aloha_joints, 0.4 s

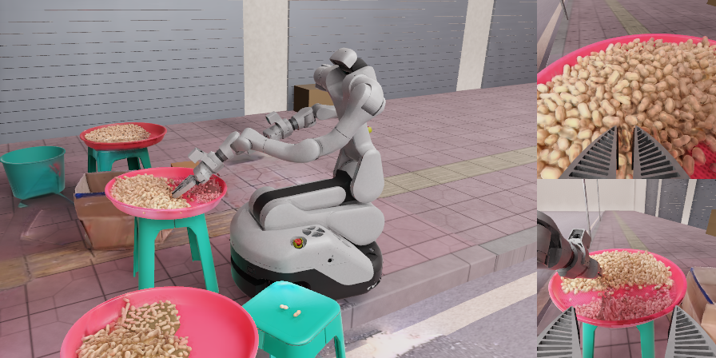R joints -143 3 8 -167 4 -24 8, 359 -247 622, 93 3 -35, 4 -100 1, 119. L joints 37 -12 40 -69 -41 39 49, 704 -121 489, 78 -9 -62, -10 -99 1, 19. Camera 956 1752 1231, -32 -88 -34, -94 34 0
[0.653, -0.206, 0.696, -1.203, -0.717, 0.689, 0.851, 0.16, -2.500, 0.060, 0.140, -2.907, 0.065, -0.419, 0.133, 0.99]

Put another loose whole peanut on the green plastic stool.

[0.651, -0.210, 0.701, -1.187, -0.711, 0.680, 0.849, 0.07, -2.500, 0.060, 0.140, -2.907, 0.065, -0.419, 0.133, 0.99]
